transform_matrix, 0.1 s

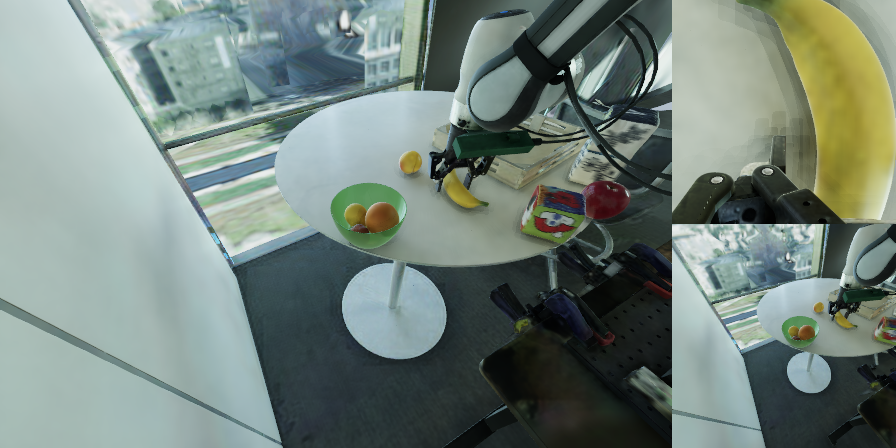R 518 75 14, 0 1 -100, 42 91 1, 66. Camera 153 539 448, 65 -26 -71, -44 -90 -8
matrix: -0.908 0.420 0.000 0.518 0.420 0.908 0.006 0.075 0.002 0.005 -1.000 0.014; gripper: 0.066

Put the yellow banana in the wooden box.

matrix: -0.906 0.424 -0.002 0.523 0.424 0.906 0.006 0.076 0.004 0.004 -1.000 0.012
